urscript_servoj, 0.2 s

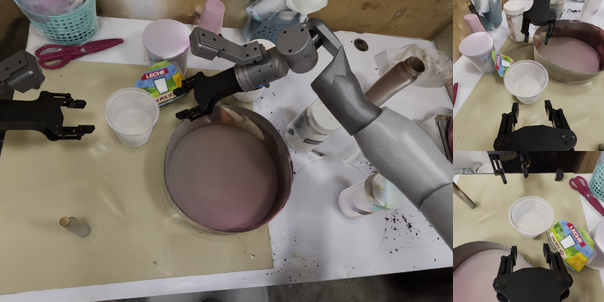R joints 59 5 -56 -56 12 25 64, 489 144 150, -5 77 -64, 100 5 -1, 49. L joints -26 67 28 -71 -38 2 -75, 453 331 151, 28 -79 -54, -94 -33 0, 49. Camera 161 197 695, 36 -23 -90, -10 -97 21
servoj([1.0228, 0.0903, -0.9765, -0.9690, 0.2019, 0.4397, 1.1088]) # right
rq_move(83) # right
servoj([-0.4479, 1.1632, 0.4905, -1.2433, -0.6673, 0.0347, -1.3125]) # left
rq_move(83) # left

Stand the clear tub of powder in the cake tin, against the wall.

servoj([1.0687, 0.0262, -0.9977, -0.8606, 0.1871, 0.4027, 1.1263]) # right
rq_move(87) # right
servoj([-0.4814, 1.1489, 0.5081, -1.2416, -0.6342, 0.0545, -1.3136]) # left
rq_move(87) # left
